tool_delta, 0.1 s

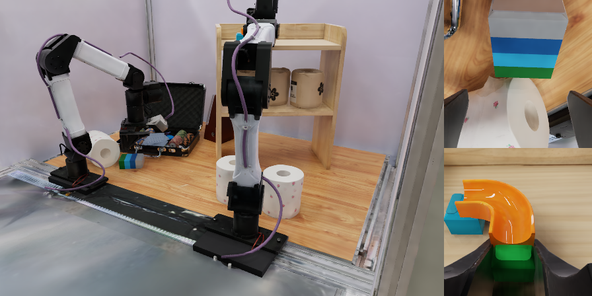R 112 102 1161, -3 0 100, 100 1 3, 33. L -336 472 1177, -1 100 0, 13 0 -99, 89. Camera 553, 0 38 92, 100 0 0

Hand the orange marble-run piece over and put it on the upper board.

R503499498501501499467 L500500500500500500501
